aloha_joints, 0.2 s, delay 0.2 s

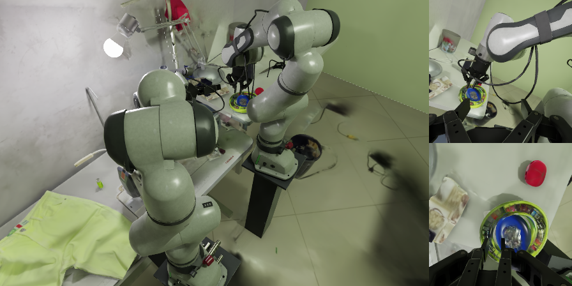R joints -34 -23 0 -162 2 139 39, 295 -503 159, 0 0 -100, -97 -25 0, 25. L joints -32 -8 -15 -137 -100 123 97, 265 -238 362, -25 -93 -25, -87 10 49, 88. Camera -279 510 1064, 39 -53 -75, -81 -58 0
[-0.563, -0.138, -0.257, -2.397, -1.738, 2.149, 1.686, 1.00, -0.593, -0.398, 0.001, -2.826, 0.028, 2.433, 0.688, 0.28]

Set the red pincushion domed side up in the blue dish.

[-0.563, -0.138, -0.257, -2.397, -1.738, 2.149, 1.686, 1.00, -0.680, -0.331, -0.069, -2.753, -0.020, 2.418, 0.665, 0.27]
